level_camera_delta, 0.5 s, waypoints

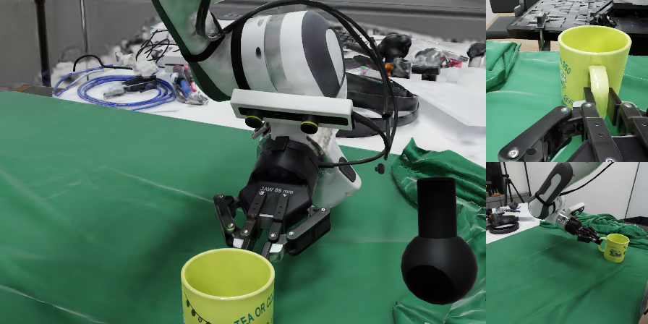R 10 399 644, -28 28 -92, -96 0 29, 18. Camera 459, 0 40 91, 100 0 0

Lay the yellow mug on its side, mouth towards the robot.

R497457497539506490482
